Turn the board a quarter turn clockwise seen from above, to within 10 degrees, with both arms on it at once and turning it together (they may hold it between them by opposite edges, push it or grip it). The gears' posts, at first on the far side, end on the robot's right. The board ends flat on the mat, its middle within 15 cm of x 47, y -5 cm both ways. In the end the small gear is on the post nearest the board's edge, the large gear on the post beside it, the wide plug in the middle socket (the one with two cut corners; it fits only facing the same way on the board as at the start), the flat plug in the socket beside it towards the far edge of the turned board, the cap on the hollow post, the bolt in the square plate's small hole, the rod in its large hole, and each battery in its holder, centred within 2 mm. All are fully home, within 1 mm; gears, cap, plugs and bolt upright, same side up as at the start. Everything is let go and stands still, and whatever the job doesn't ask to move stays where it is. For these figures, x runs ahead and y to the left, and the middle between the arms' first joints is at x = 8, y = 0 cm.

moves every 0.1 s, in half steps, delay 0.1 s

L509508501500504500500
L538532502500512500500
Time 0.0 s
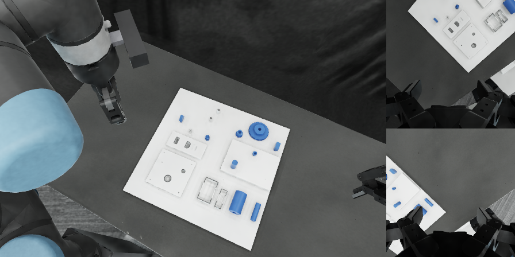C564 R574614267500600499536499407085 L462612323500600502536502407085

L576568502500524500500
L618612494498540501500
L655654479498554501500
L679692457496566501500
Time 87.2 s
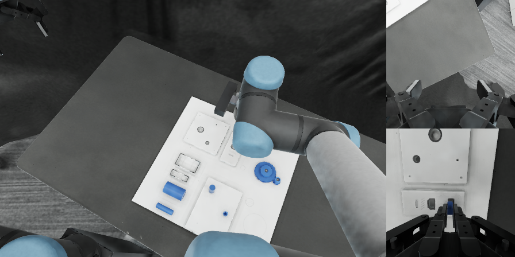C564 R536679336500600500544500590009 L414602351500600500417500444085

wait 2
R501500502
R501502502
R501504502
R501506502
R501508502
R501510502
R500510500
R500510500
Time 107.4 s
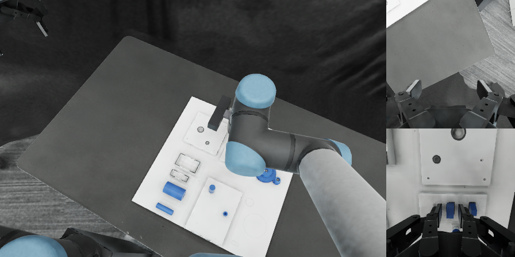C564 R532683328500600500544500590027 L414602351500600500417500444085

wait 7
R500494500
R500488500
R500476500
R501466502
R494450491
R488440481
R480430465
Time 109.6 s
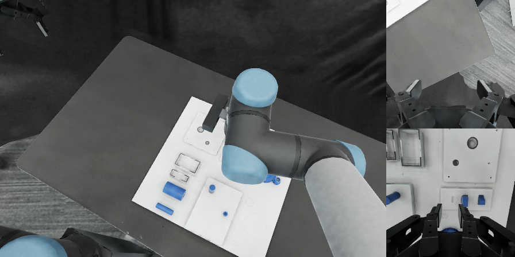C564 R528670321500600501544500590027 L414602351500600500417500444085

R501504504
R501504504
R501504504
R501504504
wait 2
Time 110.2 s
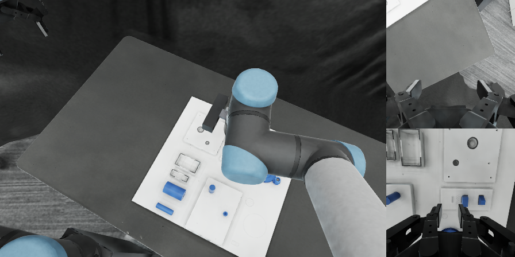C564 R528670322500600500544500590027 L414602351500600500417500444085

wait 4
R480496467
R438494398
R400496327
R392500306
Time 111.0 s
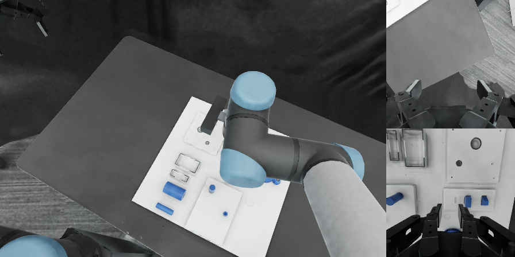C564 R524670316500600500544500590027 L414602351500600500417500444085

R415502340
R444504391
R468504437
R485502467
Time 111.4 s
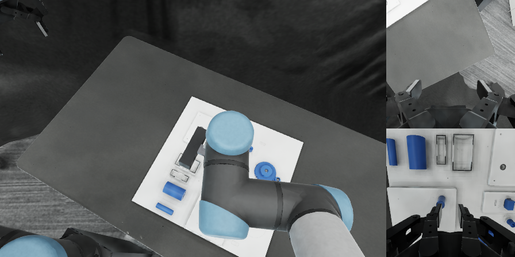C564 R515670298500600501544500590027 L414602351500600500417500444085

R491502484
R496500491
R498500494
hold
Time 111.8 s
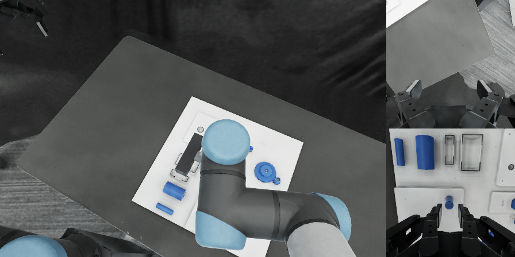C564 R514670296500600501544500590027 L414602351500600500417500444085

hold
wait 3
R499522503
R499560503
R499580503
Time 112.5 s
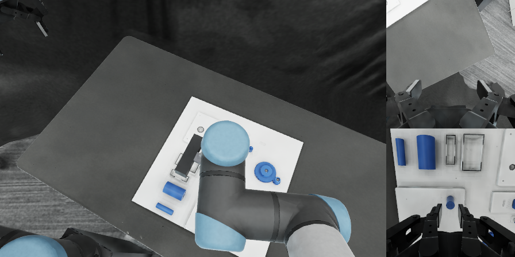C564 R514671296500600501544499590027 L414602351500600500417500444085

R500570500
R499552498
R499530498
R499518498
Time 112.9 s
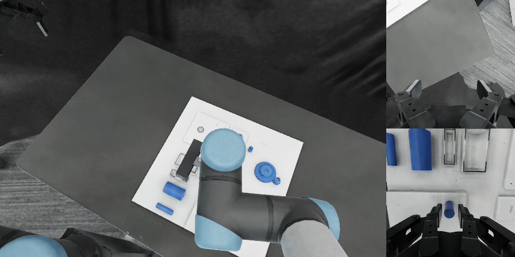C564 R514679296500600501544499590027 L414602351500600500417500444085

R499510498
R499506498
R499504498
hold
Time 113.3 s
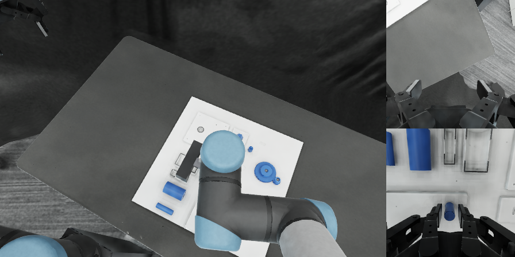C564 R513680296500600501544499590027 L414602351500600500417500444085

hold
hold
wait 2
R500498500500500500473
R500498500500500500473
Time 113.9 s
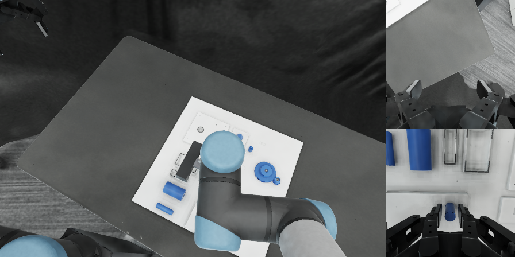C564 R513680296500600501544500590027 L414602351500600500417500444085

R500498500500500500473
hold
R500492500500500500485
R501486502500500500485
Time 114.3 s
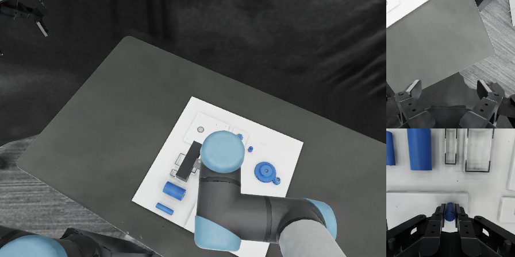C564 R513680296500600500544500590015 L414602351500600500417500444085

R501476502500500500485
R501468502
R500462511
R497458520
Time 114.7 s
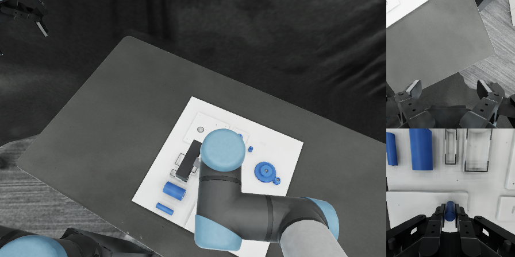C564 R513677296500600500544500590015 L414602351500600500417500444085

R497468519
R498476516
R500486511
R500492506
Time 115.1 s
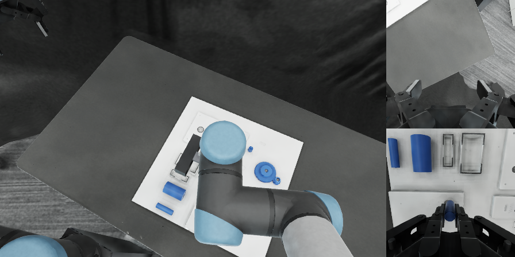C564 R513674298500600500544500590015 L414602351500600500417500444085

R500494504
R500496504
R500496504
R501498502
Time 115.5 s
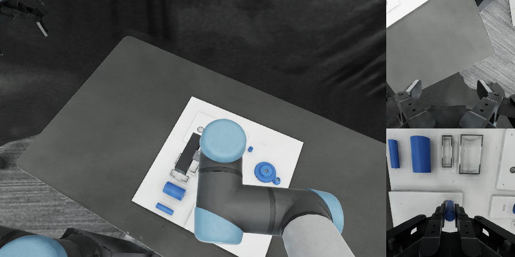C564 R513673298500600500544500590015 L414602351500600500417500444085

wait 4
R499500513
R498496548
R492490598
R485490650
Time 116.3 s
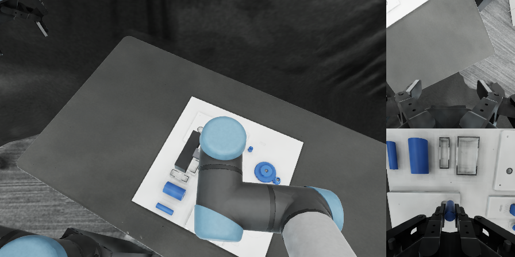C564 R513673301500600501544499590015 L414602351500600500417500444085

R478492692
R470498717
R465508719
R465514697
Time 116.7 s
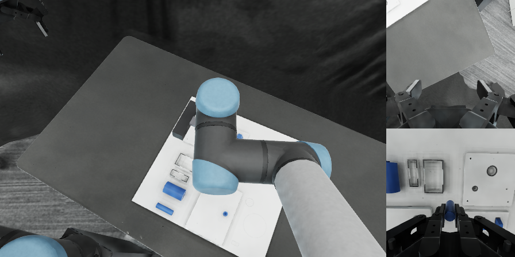C564 R511671324500600501544499590015 L414602351500600500417500444085

R468516653
R478516601
R485512560
R490510530
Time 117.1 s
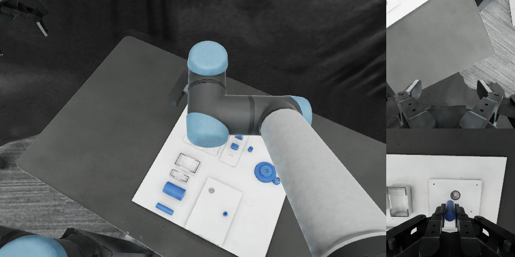C564 R507672342500600501544499590015 L414602351500600500417500444085

R494508513
R498506505
R498506501
R498506501
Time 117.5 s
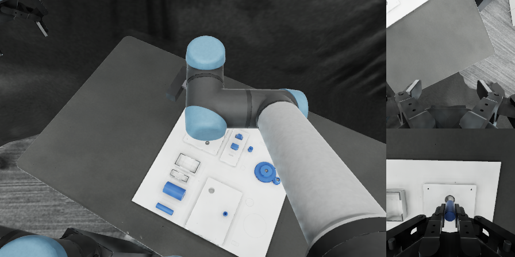C564 R507673344500600501544499590015 L414602351500600500417500444085

R499504498
hold
hold
hold
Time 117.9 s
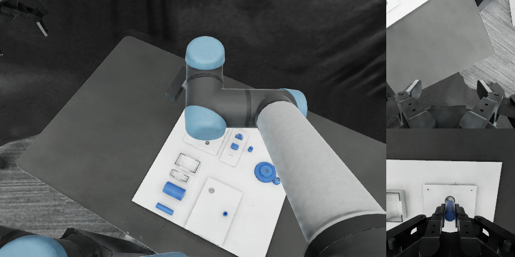C564 R507673344500600500544500590015 L414602351500600500417500444085

hold
R499506498
R501518497
R500524496
R501522497
R499518498
R500510500
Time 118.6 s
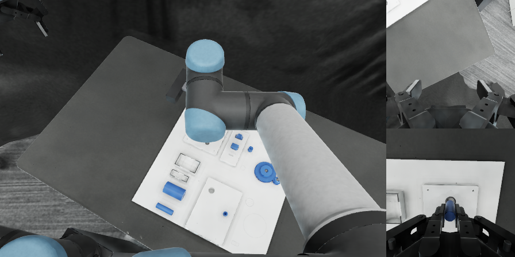C564 R507676343500600500544500590015 L414602351500600500417500444085

R500506500
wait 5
R500502500
R500504500
R500506500
R500508500
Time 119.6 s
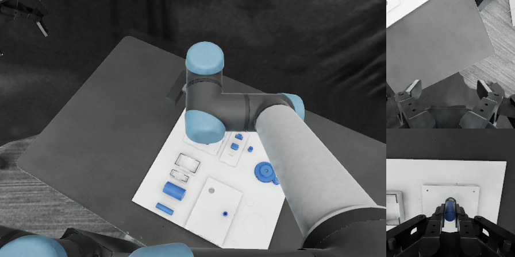C564 R507677343500600500544500590015 L414602351500600500417500444085

R500508500
R500508500
R500508500
R500508500
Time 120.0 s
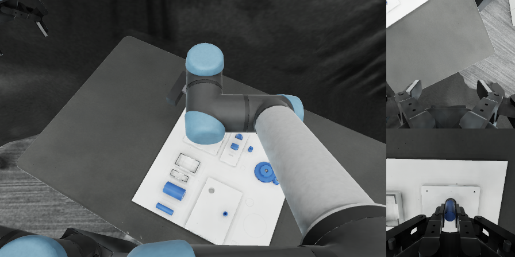C564 R507678343500600500544500590015 L414602351500600500417500444085

R500506500
R500506500
R499508498
R501508497
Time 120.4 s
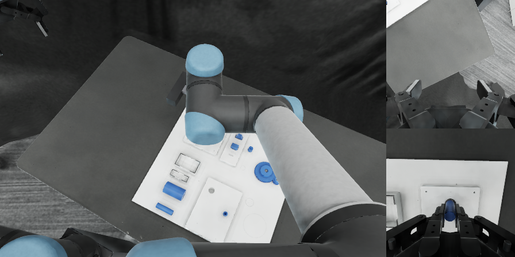C564 R507678344500600501544500590015 L414602351500600500417500444085

R501508497
R501508497
R501508497
R501508497
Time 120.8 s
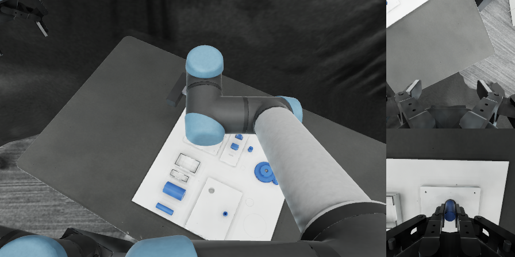C564 R507679344500600501544499590015 L414602351500600500417500444085

R501508497
R501506497
R501506497
R501506497
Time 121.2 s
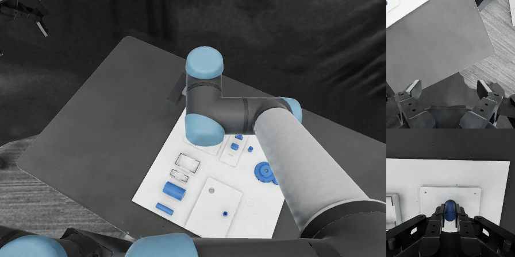C564 R507680344500600501544499590015 L414602351500600500417500444085

R501508497
R501508497
R501506497
R501504497
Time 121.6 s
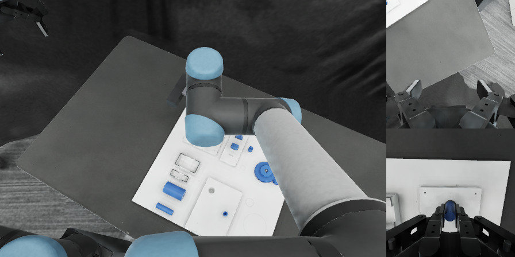C564 R507680344500600501544499590015 L414602351500600500417500444085

R501504497
R501504497
R501504497
R501504497
R501504497
R501504497
R501504497498500501514
R501504497498500501512
R501504497498500501512
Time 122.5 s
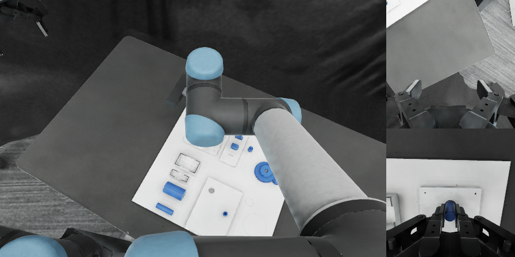C564 R507680344500600501544499590015 L414602351500600500417500444085

R501504497498500501512
R501498497498500501508
R502490499
R502462499
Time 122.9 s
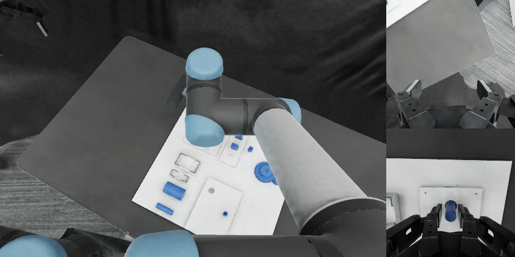C564 R506681343500600500544500590027 L414602351500600500417500444085

R501436502
R500432500
R499440496
R499456496
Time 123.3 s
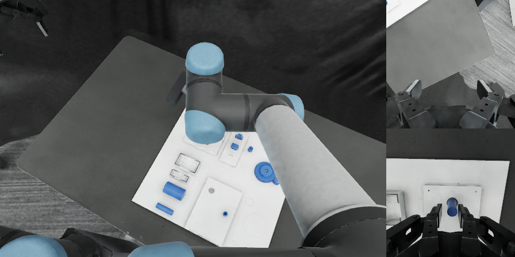C564 R506675343500600499544501590027 L414602351500600500417500444085

R499470498
R498478501
R499484503
R499488503
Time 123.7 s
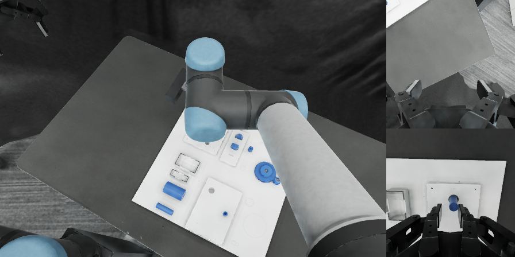C564 R506673342500600499544501590027 L414602351500600500417500444085

R499492503
R499496503
hold
hold
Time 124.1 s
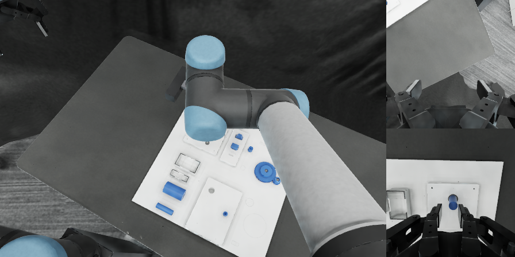C564 R506671342499600500544500590027 L414602351500600500417500444085

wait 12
R490498485
R463494446
R429490386
R396486320
R374486262
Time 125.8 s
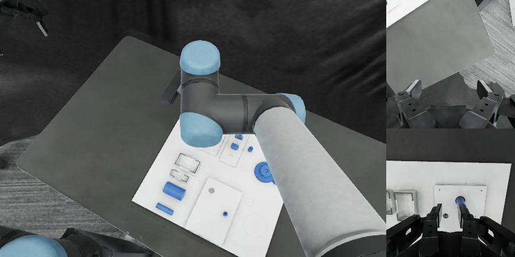C564 R501671334499600500544501590027 L414602351500600500417500444085

R400490299
R404496276
R419504270
R430510272
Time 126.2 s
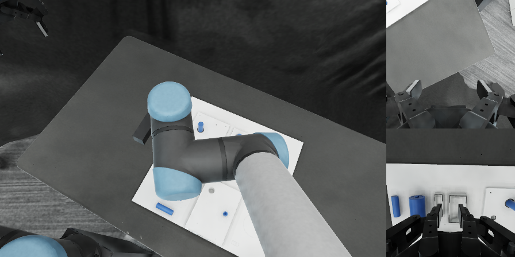C564 R488670308499600500544501590027 L414602351500600500417500444085

R448510305
R467508363
R482504417
R491502456
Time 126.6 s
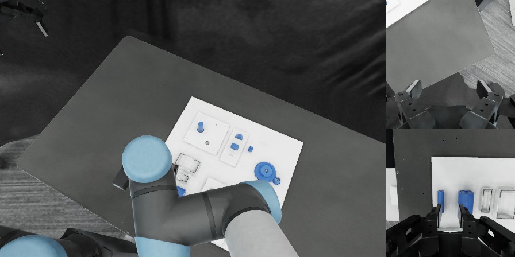C564 R481672286499600500544501590027 L414602351500600500417500444085

R496500478
R500498489
R500498496
hold
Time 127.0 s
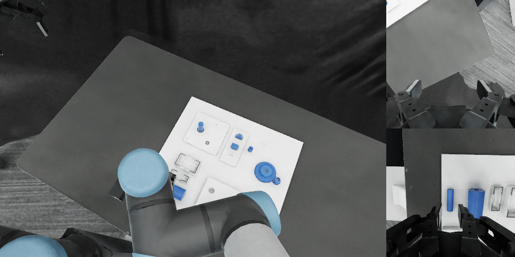C564 R481672284499600500544500590027 L414602351500600500417500444085

hold
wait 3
R501528502
R501578502
R501604502499502498500
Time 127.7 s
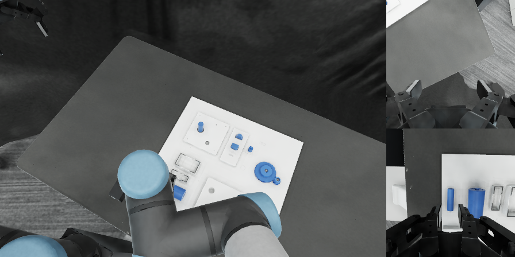C564 R481673284499600500544500590027 L414602351500600500417500444085

R502592499
R502568499
R501540497
R501522497
